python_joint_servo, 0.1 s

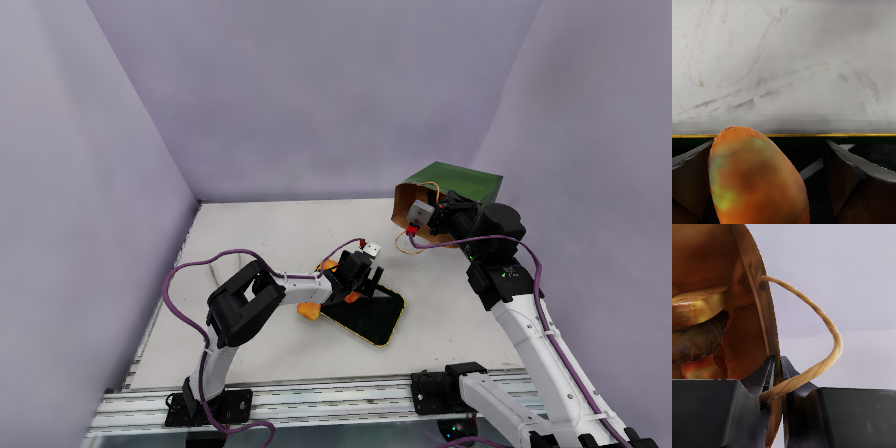R joints 4 55 55 -5 -7 -81, 360 -291 383, 98 20 -8, 12 -16 98, 8. L joints -54 124 75 8 -17 -13, 346 -102 27, 65 -42 -63, -55 -84 -1, 86. Camera -93 -3 819, 65 -3 -76, -4 -100 0
right.servo_j([0.071, 0.959, 0.966, -0.090, -0.125, -1.410])
right.gripper.move(0.008)
left.servo_j([-0.946, 2.156, 1.312, 0.136, -0.290, -0.219])
left.gripper.move(0.086)

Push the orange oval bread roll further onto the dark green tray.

right.gripper.move(0.000)
left.servo_j([-0.943, 2.171, 1.327, 0.130, -0.275, -0.211])
